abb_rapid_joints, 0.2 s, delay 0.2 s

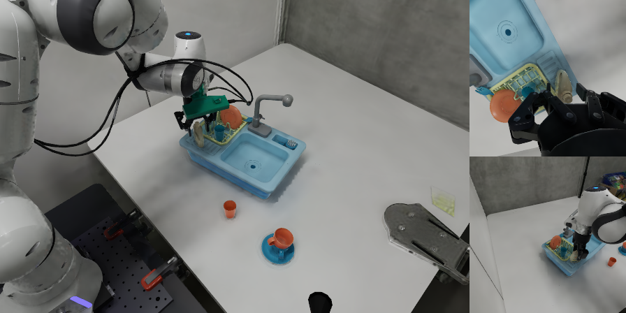R joints 7 31 12 -120 -13 149 -39, 545 204 159, 0 0 -100, -94 35 0, 59. Camera 98 -436 878, 47 48 -74, 72 -69 1
MoveAbsJ [7.3,31.2,12.3,-119.6,-13.2,148.7,-39.0], vmax, fine, tool0;
g_MoveTo 59.0;

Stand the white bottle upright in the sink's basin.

MoveAbsJ [7.3,31.2,12.3,-119.7,-13.3,148.8,-39.0], vmax, fine, tool0;
g_MoveTo 18.5;
